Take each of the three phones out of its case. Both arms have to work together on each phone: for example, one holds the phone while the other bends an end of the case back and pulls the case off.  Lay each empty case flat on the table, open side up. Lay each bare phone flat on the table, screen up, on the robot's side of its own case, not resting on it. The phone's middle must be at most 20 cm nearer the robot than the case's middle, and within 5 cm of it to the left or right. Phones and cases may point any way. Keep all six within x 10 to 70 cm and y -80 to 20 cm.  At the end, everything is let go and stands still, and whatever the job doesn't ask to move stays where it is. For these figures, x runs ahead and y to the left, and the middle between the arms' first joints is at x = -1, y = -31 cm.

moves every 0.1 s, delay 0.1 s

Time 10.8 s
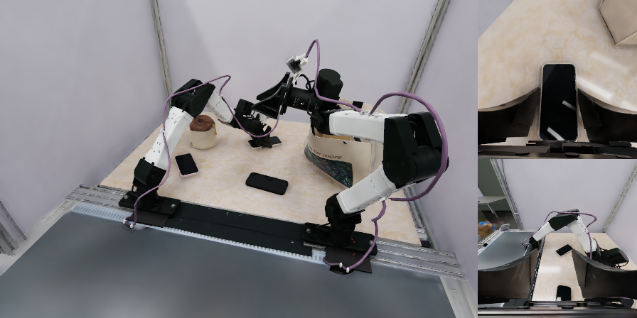C535 R514582442404484525525502597072 L538666521584548525528500404078

L498504498499500502486
L498504498499500502485
L498504498499500502485
L498499499499500501490
L499495500500499500490
L500483501502499499490
L501471503504499497490
L501461502505500496490
L502452502506500494490
L504440500507501491490
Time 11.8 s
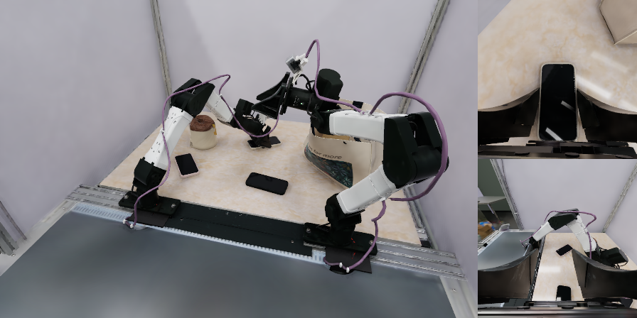C535 R514582442404484524525502597072 L537666520584549525529499404075

L507427499510502488490
L510428502511502487490
L514429508512502486490
L518432512513502486490
L516423505513503483490
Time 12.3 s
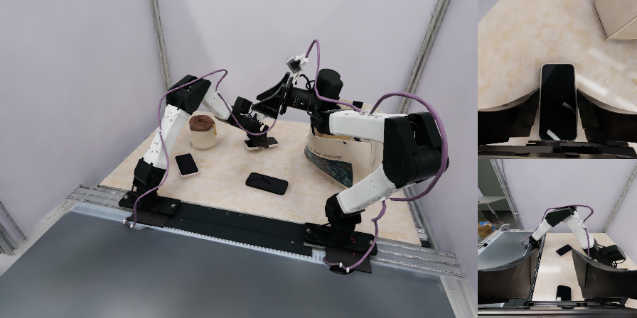C535 R514582442404484524525502597072 L534663516582552523529496404075

L516424505513503483490
L517424506514503483490
L521424511515504483490
L521430512515504483490
L519420504515505481490
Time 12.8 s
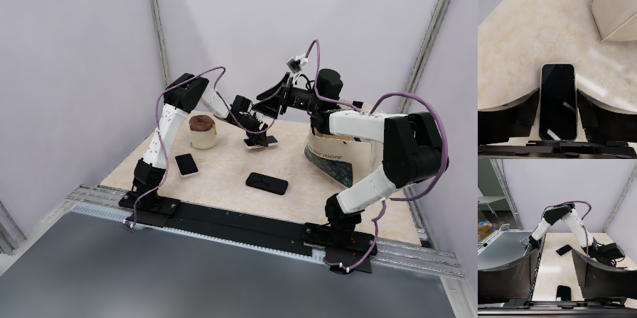C535 R514582442404484524525502597072 L533661514582552523530496405075

L519420504515505481490
L518423505514505482490
L517423501514505481490
L512426491512506481490
L508423481511507480490
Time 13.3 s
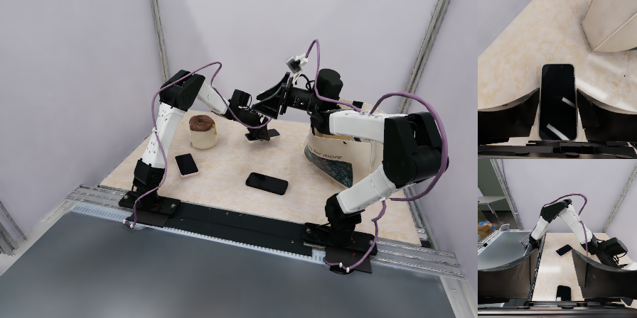C535 R514582442404484524525502597072 L534652513586546523528497404075

L509426486512507481490
L511420486513507480490
L509421483513508479490
L503425474511509479490
L501425468510510479490
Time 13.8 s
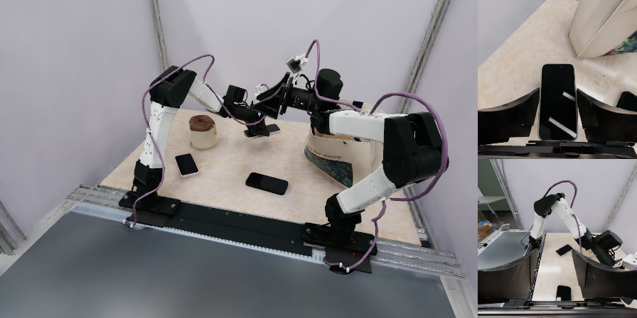C535 R514582442404484524525502597072 L532641505590538520523495403075

L505431479511508481490
L504433478511509481490
L501436474511509481490
L496439467510510481490
L494438462509511480490
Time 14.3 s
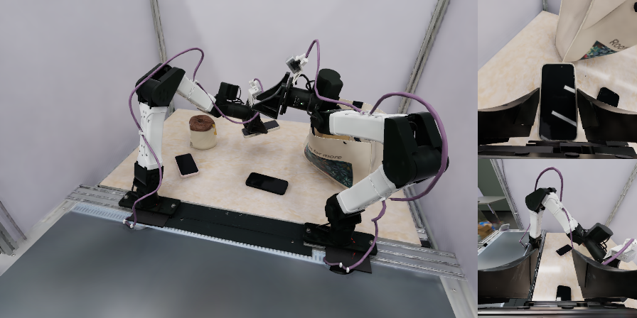C535 R514582442404484524525502597072 L530633495594530514517493402075

L494435461510511479490
L493438461510511479490
L491442460510512480490
L490445459510512481490
L488448459510512482490
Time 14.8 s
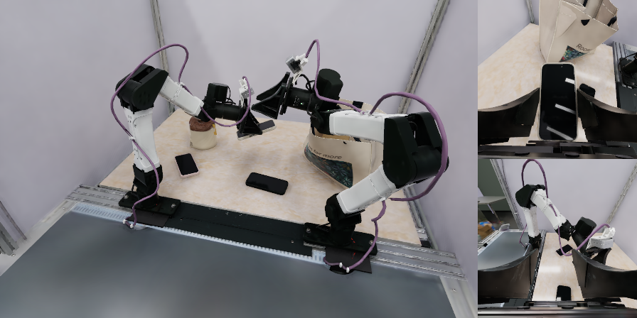C535 R514582442404484524525502597072 L523624478598520504507489401075

L487450458510512482490
L486452458509512482490
L486455458509512483490
L485457458509513484490
L484458457509513484490
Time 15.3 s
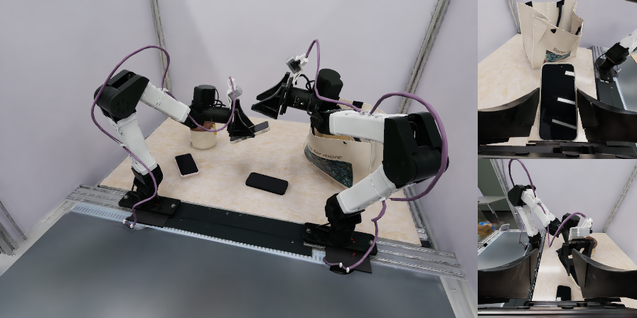C535 R514582442404484524525502597072 L517619464599511495496488401075

L485460461509512485490
L487461464508511486490
L490462470508509487490
L492463475507508488490
L495468483507506489490
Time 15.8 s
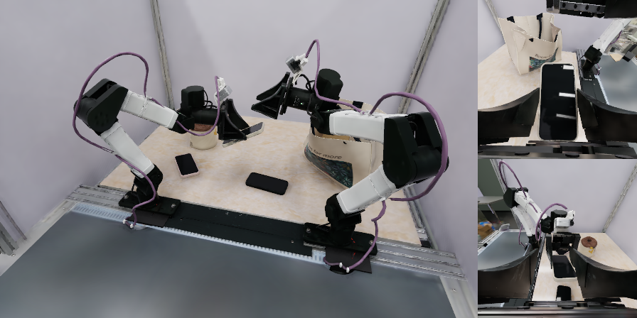C535 R514582442404484524525502597072 L510612448598502482483490402075

L498468489507504491490
L500469493507503492490
L501469494506502492490
L501467496506502492490
L502465497507501492490
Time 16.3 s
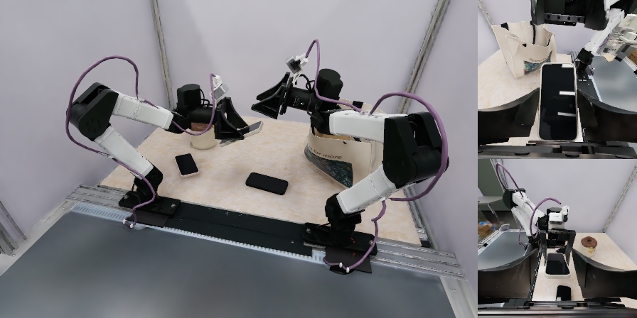C535 R514582442404484524525502597072 L509608444598500478478490403075

L503467499507501492490
L504463500508501491490
L505460502508500491490
L505460503509500490490
L504461503509500490490
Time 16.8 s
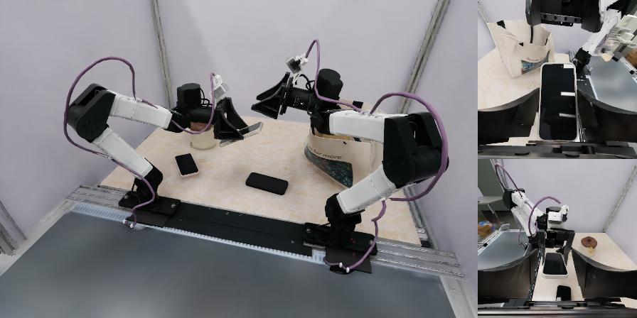C535 R514582442404484524525502597072 L509608442597501477477488403075

L504464504509499490490
L504465504508499490490
L504465505509499490490
L504464505509499490490
L503467504509499490490
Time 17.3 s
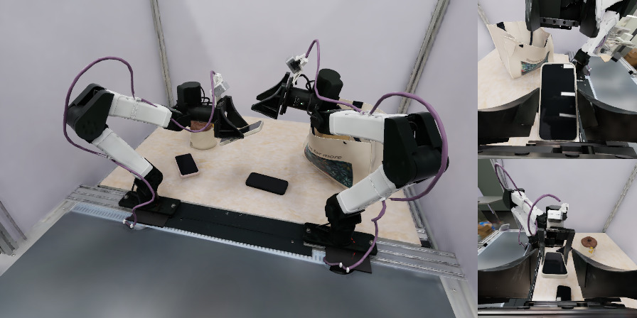C535 R514582442404484524525502597072 L509607442597501477477488403075

L502476503507499492490
L501487501504500495490
L501496501
hold
L501502501
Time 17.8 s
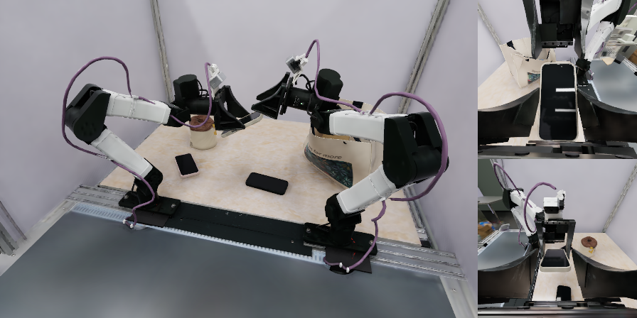C535 R514582442404484524525502597072 L510598443597494477476498403075

L501503501
L501503501
L500503500
hold
hold
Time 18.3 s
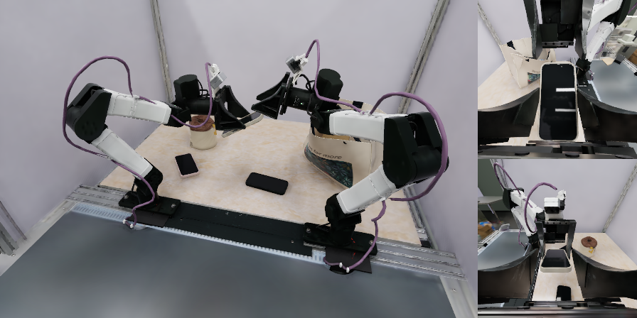C535 R514582442404484524525502597072 L510598443597494477476498403075

hold
R498505501
R497510502499500501500
R495516503
R494519504
R496516505
R499512505
R501511504
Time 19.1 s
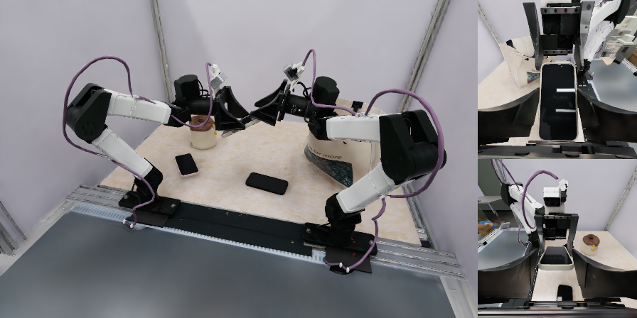C535 R513588442404484524524502597072 L510599443597495477476497403075

R503513504
R505514504 L500498500
R506516504497501500500 L500497500
R505515504496500499500 L500497501
R506515503495500499500 L500497501
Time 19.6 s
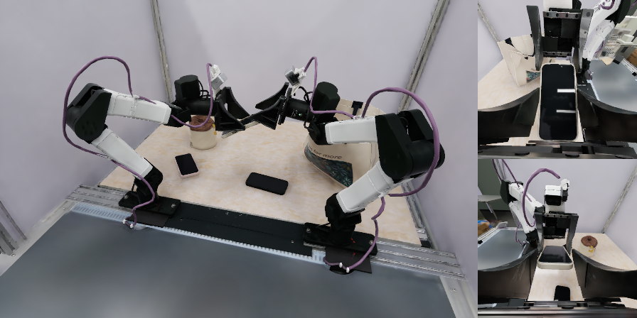C535 R514589442405481524524499597072 L510599443597496477476496403075

R506515504495500499500 L500497500
R507516504495500499500 L500497500
R508516503495501499500 L500497500
R509517503495501499500 L500497500
R508517503494501498500 L500497500
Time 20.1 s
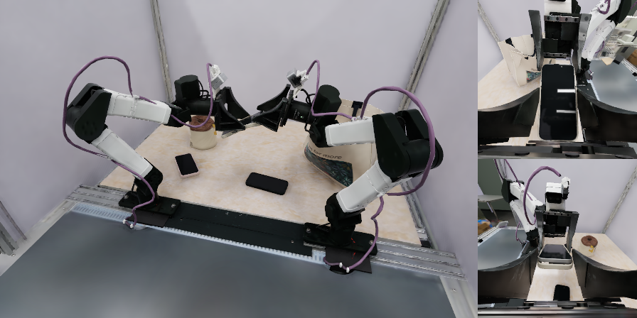C535 R515591441405481523524498597073 L510599443597495477477496403075

R506515504494501498500 L500497500
R505514504493501498500 L500497500
R505514504493501498500 L500498500
R504514505493501498500
R504514504493501498500
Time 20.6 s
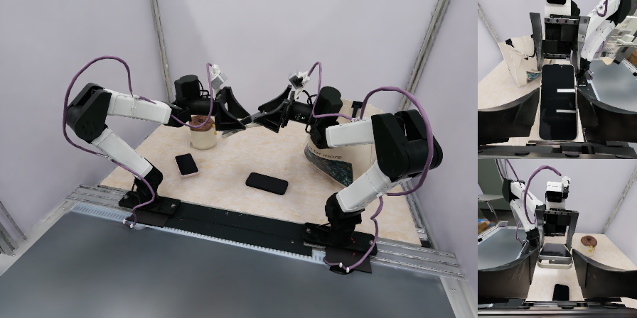C535 R516591441405480522523497597073 L510599443597495477476496403075

R504514504493501498500
R503512504494501499500
R501511504495501499500
R501509503496501499500
R500507503497501499500
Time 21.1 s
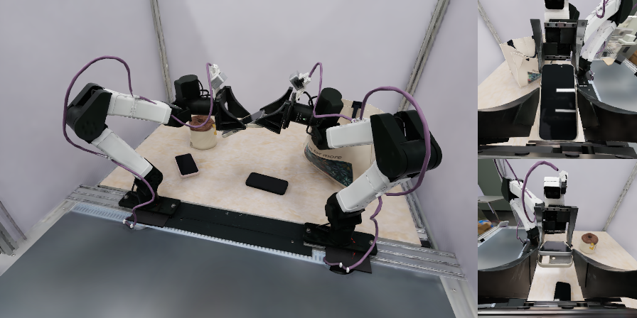C535 R517593441405481523524500597073 L510598443597495477477497403075

R499505503 L499500498
R499503502 L499500498
R499501502 L500500498
L500500498
hold
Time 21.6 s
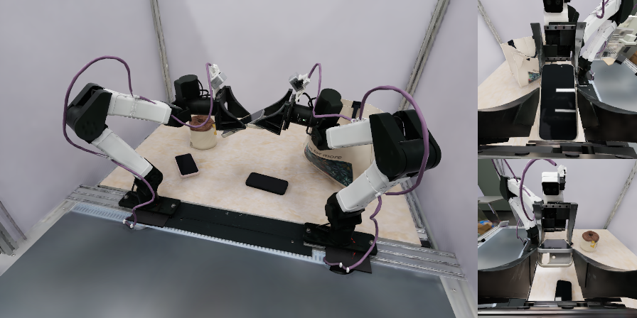C535 R517595442404483524524502597073 L510598443597495478477498403075

hold
hold
R499498501
R499498500
R499497500
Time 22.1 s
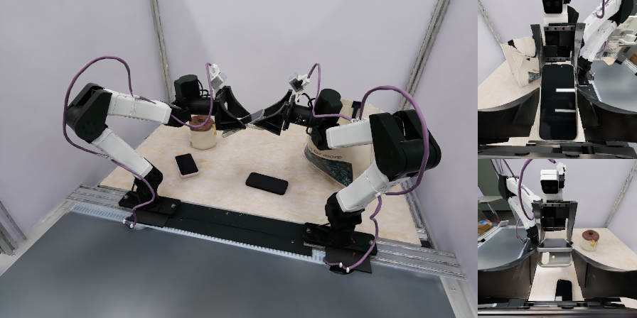C535 R517595442404484525524503597072 L510598443597495478478497403075

R499497500
R500498501501500498500 L500500499501500502490
R501499501500500496500 L500500499501500505490
R501500501500500493500 L500499499502500509490
R500497500501499490500 L500495499504501511490
R500496499502499489500 L500492498505501512490
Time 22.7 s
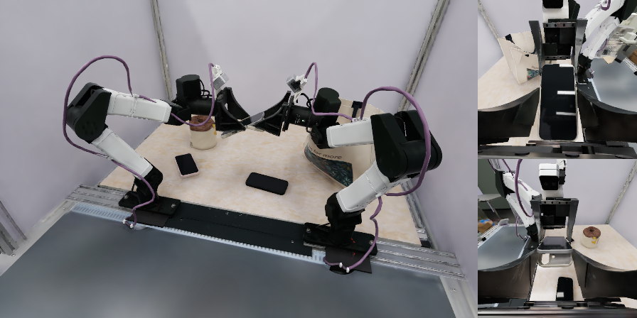C535 R517597443404488525525505597072 L510600444597500478478495403075

R498500498501499487500 L499495497505501513490
R498507498499499486500 L498499496504500515490
R497510499498499485500 L498501497504499516490
R498512500498500485500 L499501498504499516490
R498513501498500485500 L499501498504499516490
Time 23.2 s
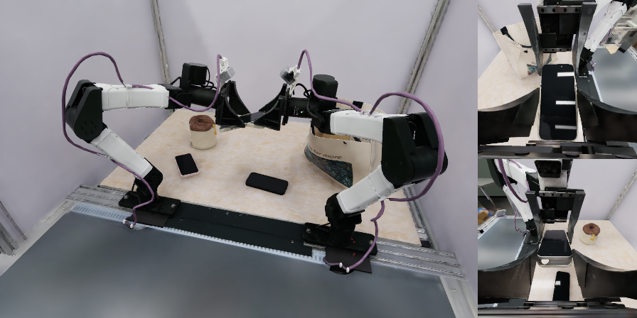C535 R516594442403499524524502597072 L510598443596513477477498403075

R498514502498501485500 L500502499504500516490
R497513503498501485500 L499501499504500516490
R497510503498501485500 L499500499504500516490
R497509503498501485500 L499498498505500515490
R497509502498501486500 L500496498505500512490
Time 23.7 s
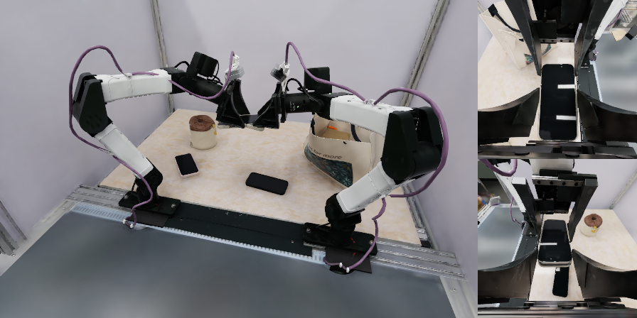C535 R515596443405518524524502597072 L510599443591534478478497403075

R498507502500501488500 L500495498504501510490
R499505502501501492500 L500494498503501506490
R499503502502501495500 L501493499502501503490
R499501502502500498500 L500493498
R499499502 L501491498
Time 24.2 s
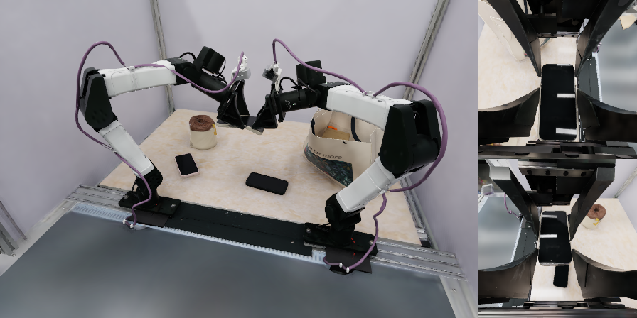C535 R514599443408530524526502597072 L510600443587546479478497402075

R499497503503499500500 L501491498
R499496503 L501490498
R499497502 L501491498
R500498501 L501493497
L501495496
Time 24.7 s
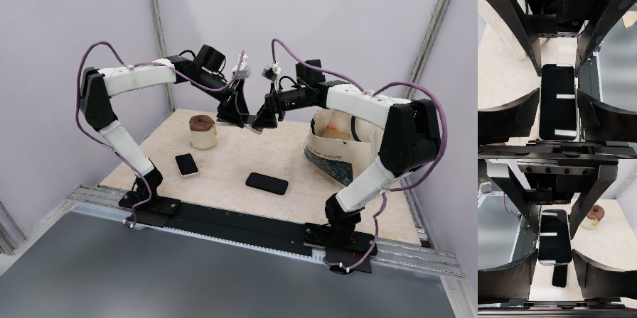C535 R514598443408530524525500597072 L509599444586546481479498402075

L501497496
L501497497
L501497497
L501497497
L501497497
L501497498
L501497498
L501497498
L501497498
L501498498
L501498498
L501498498
L501498498
L501498498
L501498498
L501498498
L501498499
L501498499
L501498499
hold
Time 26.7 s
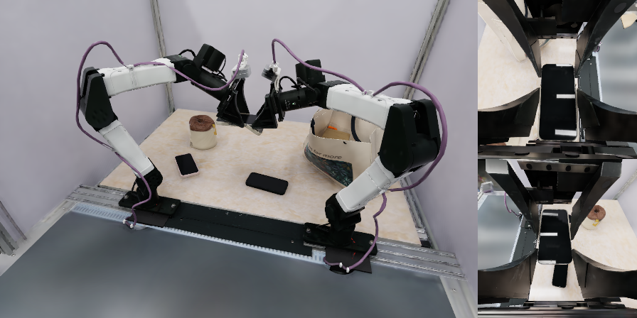C535 R514598443407530523524500597072 L509598443586546480478498402075

hold
hold
R500501502500501500486
R500501502500501500485
R500501502501501500487
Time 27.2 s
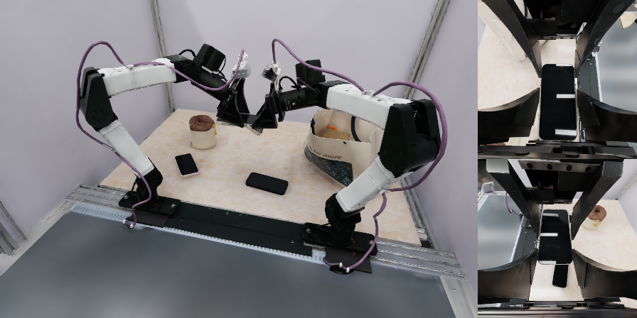C535 R514598442407530522524501597071 L510598443586546479478498403075

R500501502501501500487
R500501502500501500487
R500497502496502498490
R499493501491502496490
R499490500485503494490
R500486499481503493490
R499488498479504494490 L499505502
R498489499478505495490 L499507503504501501490
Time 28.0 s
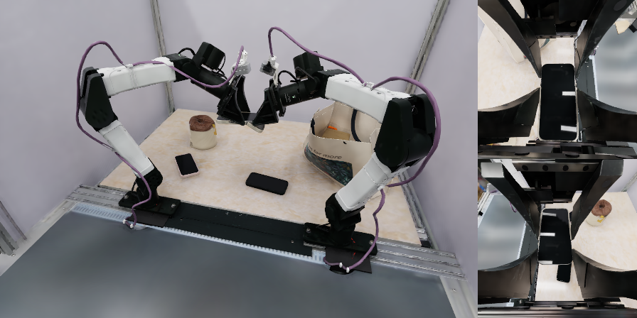C535 R514596442409536519523507597071 L510596442587544478478495403075

R499490498481506497490 L498508504505501501490
R499493499481506498490 L498508504505501501490
R499494499486505499490 L498507504505501501490
R500493500490505499490 L497508506505500501490
R500492500497504499490 L497508506506500501490
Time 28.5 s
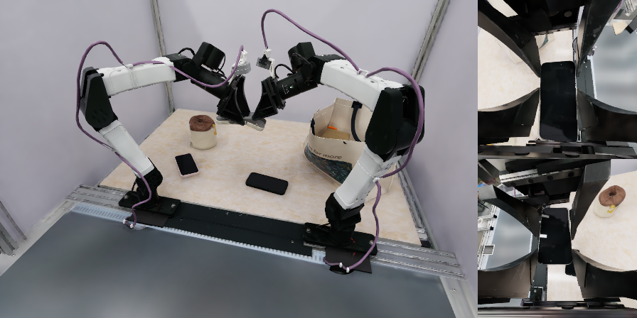C535 R514593441411544513525523594071 L510596442587543477477494403075

R500491501502503498490 L496508506505499501490
R500490501506502498490 L496508506505499501490
R501488501509501497490 L496508506504499502490
R501489501508501498490 L496508506504499502490
R500489501505501500490 L495509506504499502490
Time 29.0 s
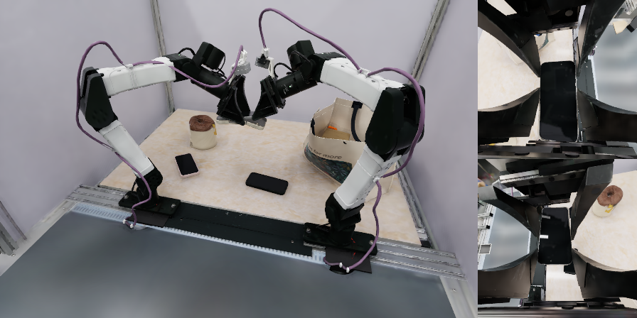C535 R514593441412546515526520594071 L510596442587543477477495403075

R500489500503502501490 L495509505503498502490
R500489500 L495509504502498502490
R500489499 L495509503501498503490
R500489498 L496509503501498503490
R500489498 L496508502500498503490
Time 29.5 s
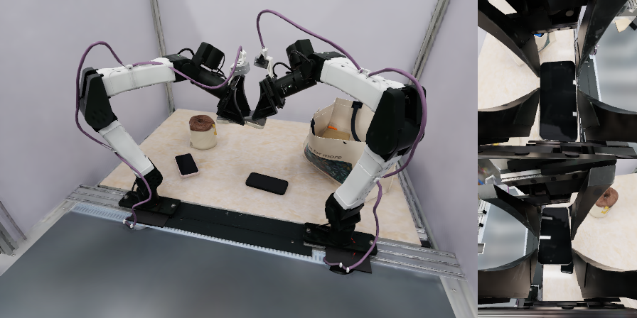C535 R514593442414547517527515595071 L510596442588542477476498403075

R500490497 L496508502500498503490
R500491497 L496508502499498504490
R500491498 L497509501498498504490
R500492498 L497509501498498505490
R500493498 L497509500498498505490
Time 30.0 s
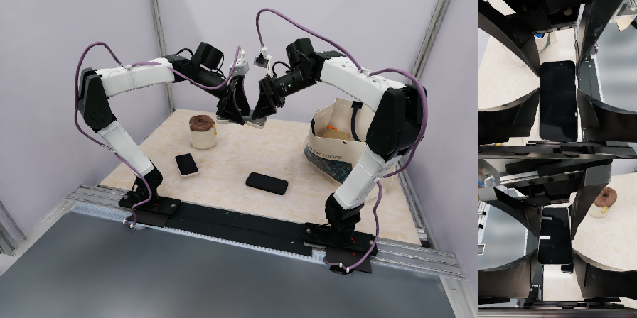C535 R514592442414548518528515595071 L510595443588542478475501403075

R501493498 L497509501497498505490
R501494498 L497509501497498505490
R500494498 L497509501497498505490
R500494499 L497509501497498505490
R500494499 L497508501497498504490
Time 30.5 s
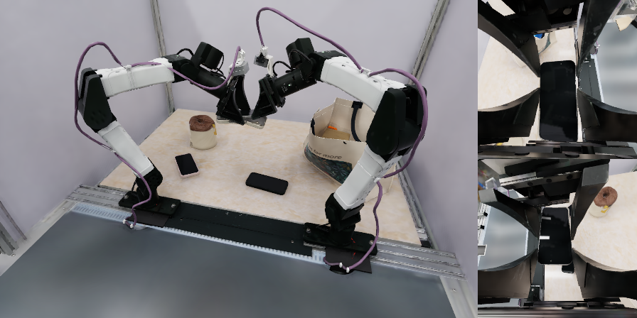C535 R514592442414548518529516594071 L510595442588542478475502403075

R500495499 L497508501497498504490
R500495499 L497508501497498504490
R500495499 L497508501497498504490
R500495499 L497508501498498504490
R500495499 L497508501498498504490
R500495499 L497508501498498504490
R500495499 L497508501498498504490
R500495499 L498507501498498504490
R499501502 L502499503
R495505505 L506495503501500497490
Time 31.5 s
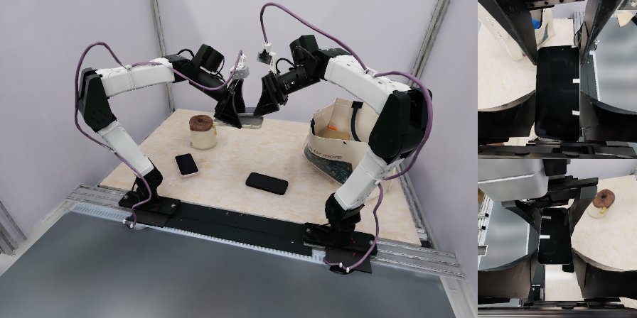C535 R515589440413546519529515595071 L508599442585547478476497403075

R495505506 L506494503502500496490
R495505506 L506494503502501496490
R495504505 L505493502502501496490
R496502504 L504494502502501496490
R497500501 L503496500501501497490
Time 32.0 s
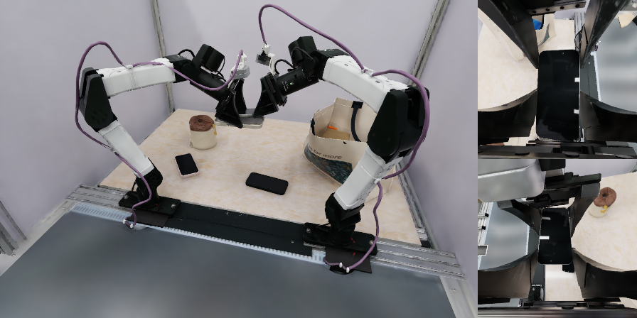C535 R515591441414547518529516594071 L508598442586546478477497403075

L501497499
L500498498
L499500497
R500502499 L499500497
R500502499 L499500497
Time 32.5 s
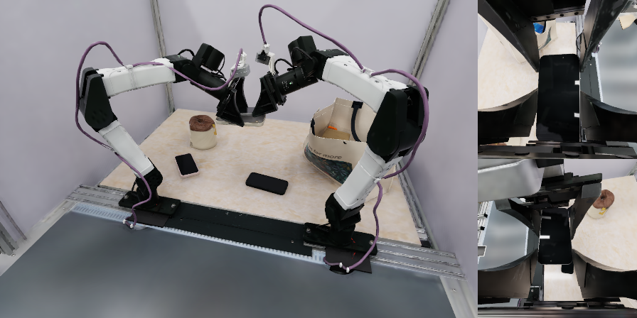C535 R514590442413546519529515595071 L509597443587544479477499403075

R506502498503499499490 L493501499
R513501496506498498490 L487501501
R522498494509498497490 L477503503
R531496490511498497490 L469504503
R539494486510498500490 L462506502
R542495483509498503490 L459507501500503502490
